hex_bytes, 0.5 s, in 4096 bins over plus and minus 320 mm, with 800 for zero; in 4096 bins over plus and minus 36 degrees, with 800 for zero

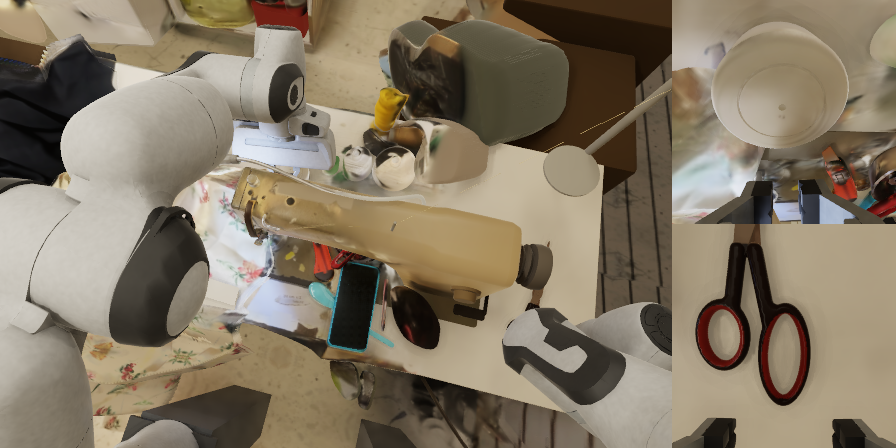R 390 804 -15, -5 99 -16, 94 -1 -33, 53. L -103 789 345, -3 81 -58, 99 -6 -14, 15. Camera 864, 0 95 30, 100 0 0

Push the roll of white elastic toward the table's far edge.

7B78017088008008004E8800800800800800800CB2
